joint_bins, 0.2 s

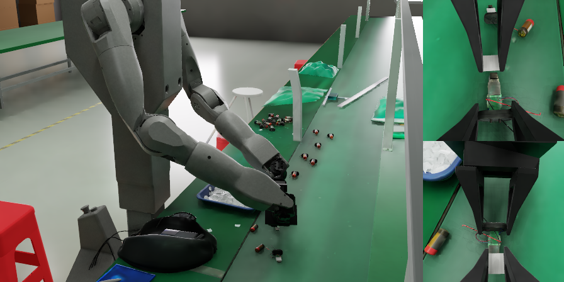R joints -29 -21 36 43 8 26 77, 571 -143 59, -19 74 -64, 97 26 0, 15. L joints 20 7 -38 -51 -6 -4 45, 559 -101 32, 17 -83 -54, -98 -20 0, 32. Torso joints -100. Base. Camera 812 -1599 876, -29 89 -34, 95 31 0

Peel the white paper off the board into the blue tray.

135 124 127 145 125 122 129 28 128 128 128 128 128 128 128 0 128 128 128 128
